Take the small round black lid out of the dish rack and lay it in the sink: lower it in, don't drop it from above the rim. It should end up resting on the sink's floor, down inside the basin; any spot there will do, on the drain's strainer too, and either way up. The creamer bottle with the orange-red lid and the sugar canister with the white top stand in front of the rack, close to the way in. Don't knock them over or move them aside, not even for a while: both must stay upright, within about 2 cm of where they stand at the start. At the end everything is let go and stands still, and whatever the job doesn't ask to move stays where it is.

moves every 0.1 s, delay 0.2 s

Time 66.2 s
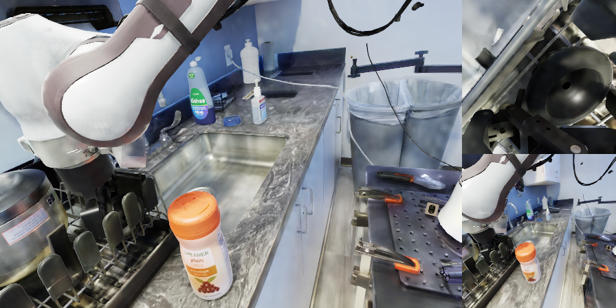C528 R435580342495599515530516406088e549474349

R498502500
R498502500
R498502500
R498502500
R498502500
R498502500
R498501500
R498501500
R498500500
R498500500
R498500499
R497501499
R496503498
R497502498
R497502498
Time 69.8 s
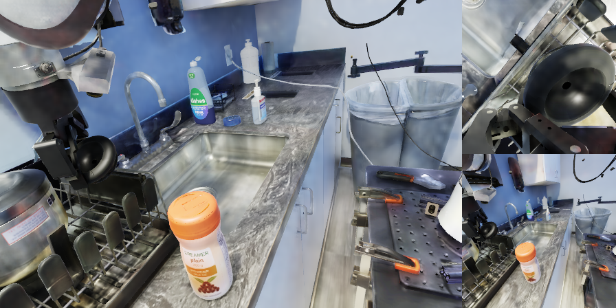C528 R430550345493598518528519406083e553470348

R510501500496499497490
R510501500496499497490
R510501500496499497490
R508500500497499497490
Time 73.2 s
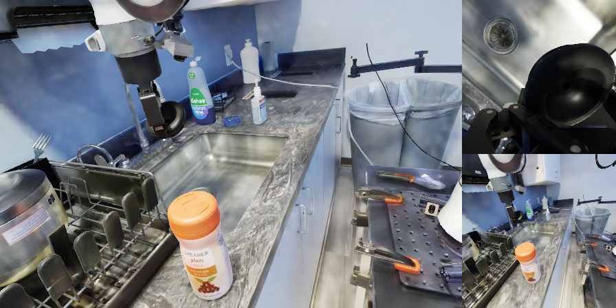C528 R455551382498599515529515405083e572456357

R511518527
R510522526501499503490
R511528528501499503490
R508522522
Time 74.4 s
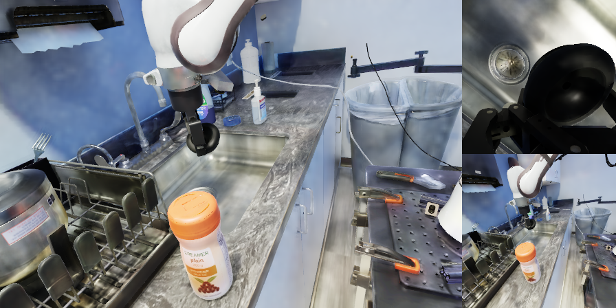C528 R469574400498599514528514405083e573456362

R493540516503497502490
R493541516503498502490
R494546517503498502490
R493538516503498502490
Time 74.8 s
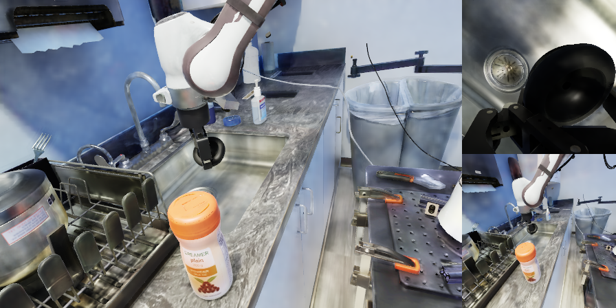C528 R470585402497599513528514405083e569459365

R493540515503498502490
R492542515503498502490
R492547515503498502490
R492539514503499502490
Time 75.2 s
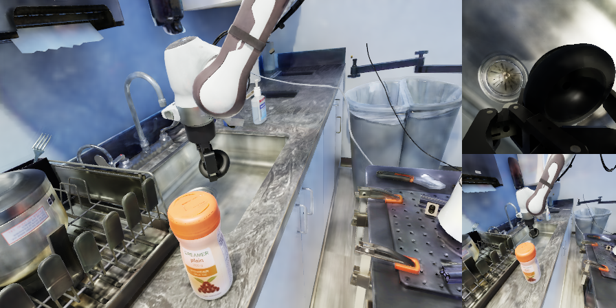C528 R471597405497599513529514405083e564463367

R492542513503499502490
R490544512503499502490
R489548512503499502490
R488540511503499502490
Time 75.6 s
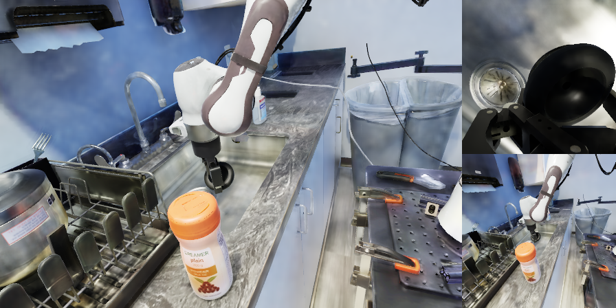C528 R473608407497599513529514405083e559468370

R486539510504499502490
R484535510504499502490
R484532509504499502490
R484529508504499502490
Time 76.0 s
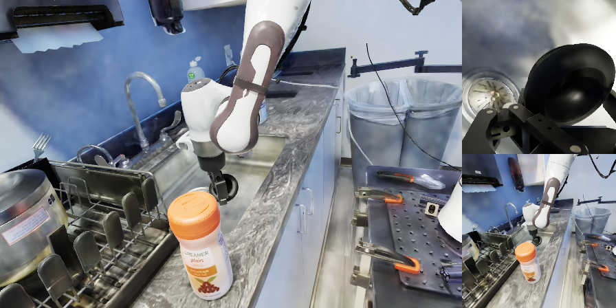C528 R474619407497599513529513405083e554474372

R484524508504499502490
R484521507504499502490
R484518507504499502490
R484517507504498502490
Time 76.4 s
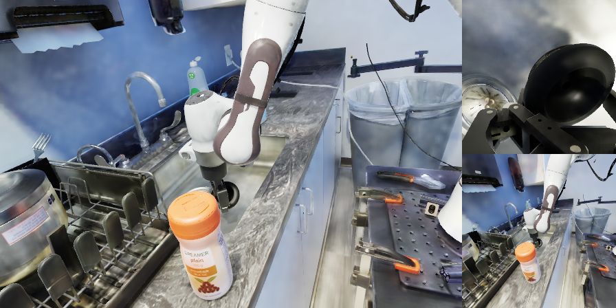C528 R474626408497599513529513405083e551478373

R485516507504498502490
R486516507504498501490
R486516507504499501490
R486514507504499502490
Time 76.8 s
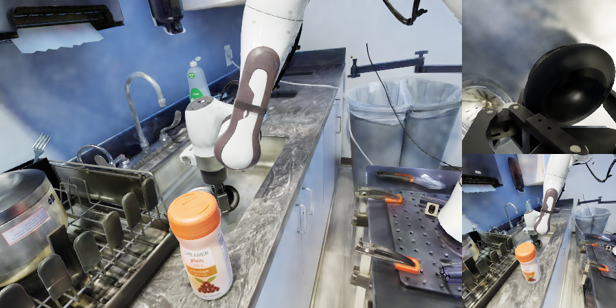C528 R474629408497599513529514405083e550480374

R486512506504499502490
R486509506504498502490
R486507506504498502490
R486506506504498502490
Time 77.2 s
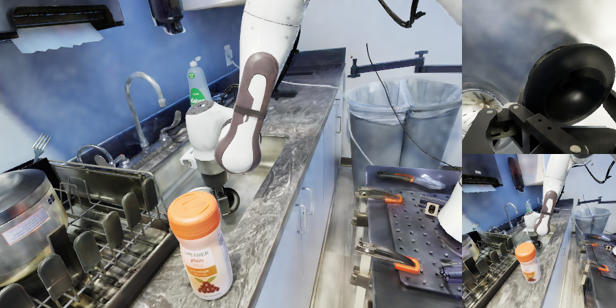C528 R473631408497599513528514405083e548482374

R487506506503498502490
R489506505503499501490
R492506504
R496504503
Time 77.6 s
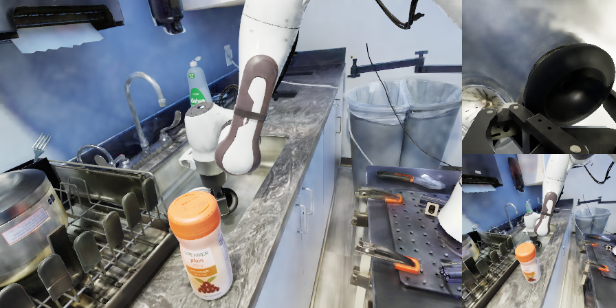C528 R472632409496599515529516406083e548483374

R498501501
hold
R502499500
R502499500
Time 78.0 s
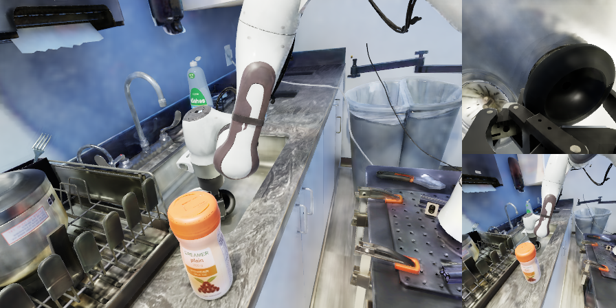C528 R469633409495598517530517406083e546485373

R502499499
R502499499
R502499499
R502499499
R502499499
R502499499
R502499499
R502499499
R502499499
R502499499
R502499499
R502499499
R502499499
R502499499499500500514
R502499499499500500505
R501499499499500500505
R501498499
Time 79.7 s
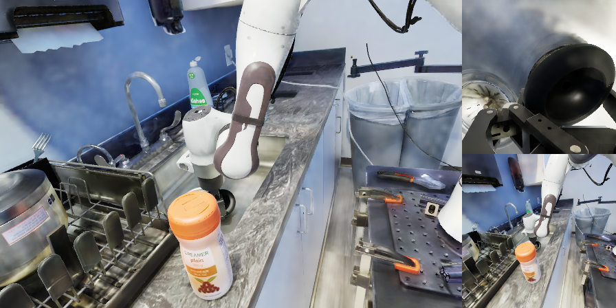C528 R470633410496598517530517406085e546485373

R499498499
R499498499
hold
hold
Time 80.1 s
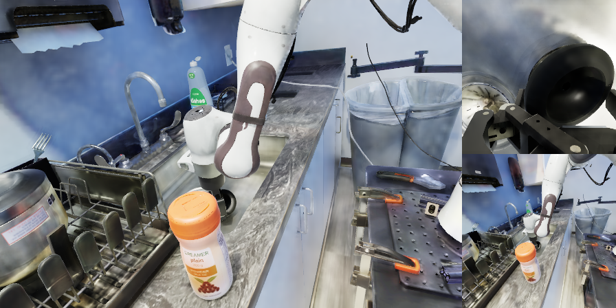C528 R470633410496599516529517406088e546485373

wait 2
R496491497
R492481495
R491465494
R493451494
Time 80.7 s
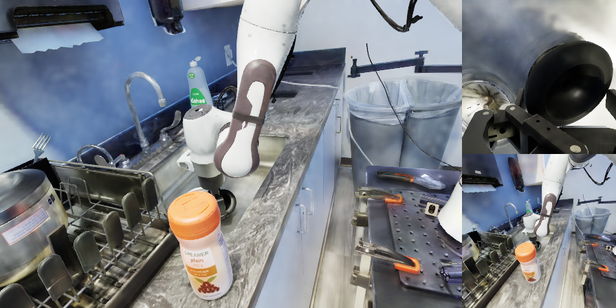C528 R469632409495599516529517406088e547484373

R497436496
R501426497
R505421498
R507420497
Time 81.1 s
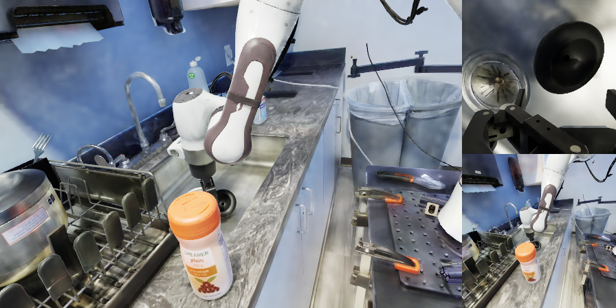C528 R466619408494598517530518406088e551477372

R508432496
R507444495
R506468495
R505486496
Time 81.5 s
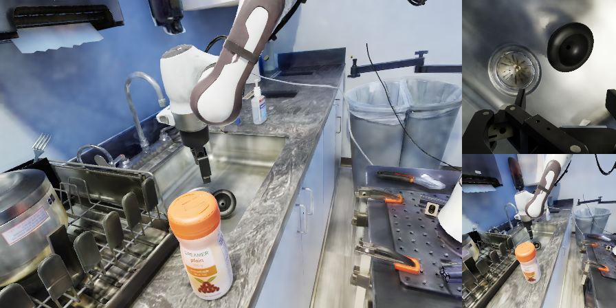C528 R466596409495598518530518406088e561466368

R504499497
R502504497
R500504498
R498502498
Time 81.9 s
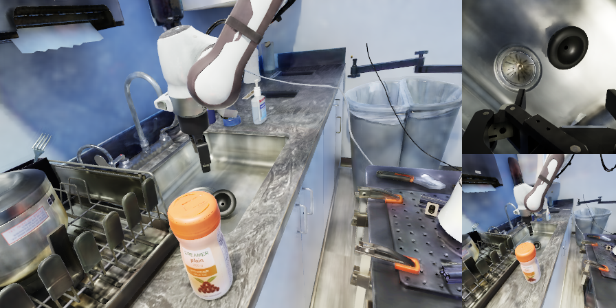C528 R467589408495598518530518406088e566462367

R498502499
R498502499
R498501500
R497501500
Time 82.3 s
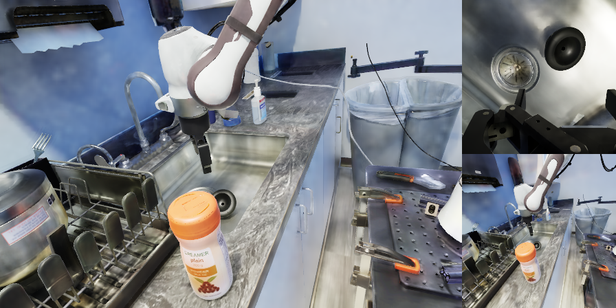C528 R468590407495599516530517406088e566462367

R497501501
R497501501
R497501501
R497501501
R498501501
R498501501
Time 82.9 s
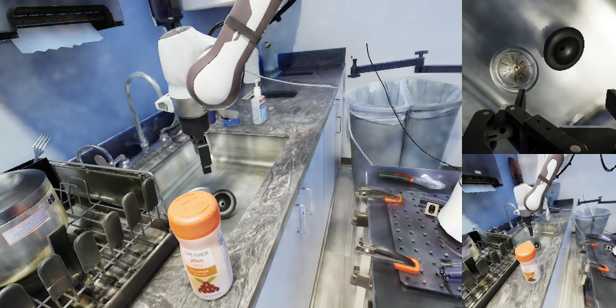C528 R468590407495599516530517406088e566462367

hold
hold
hold
hold
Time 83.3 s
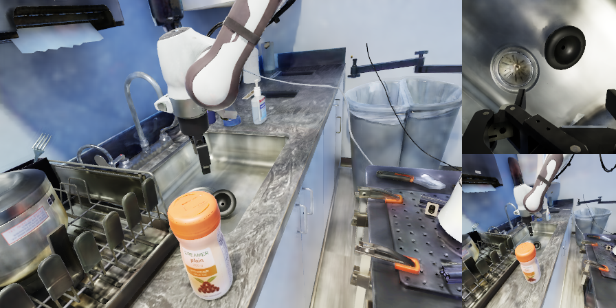C528 R467590408496599516530516406088e565463367

hold
hold
hold
hold
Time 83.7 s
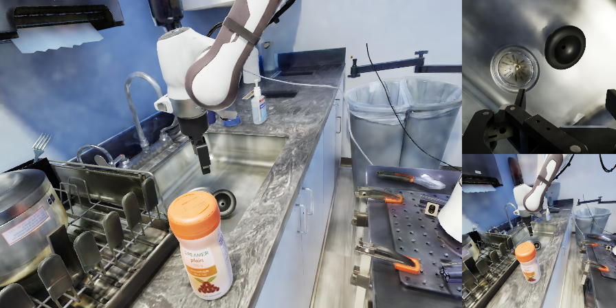C528 R467590408496599516530516406088e565463367

hold
hold
hold
hold
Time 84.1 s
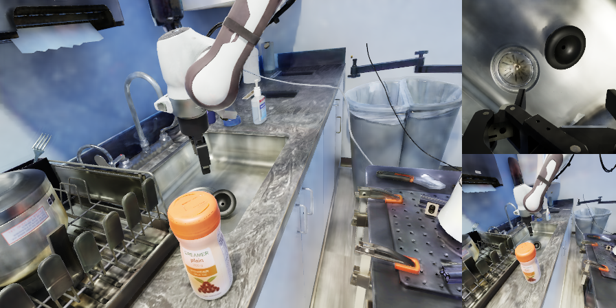C528 R467590408496599516530516406088e565463367

hold
hold
hold
hold
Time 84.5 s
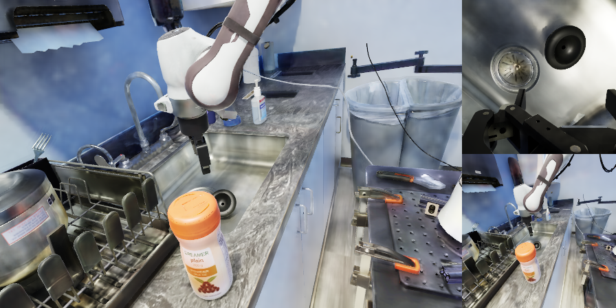C528 R467590408496599516530516406088e565463367

done
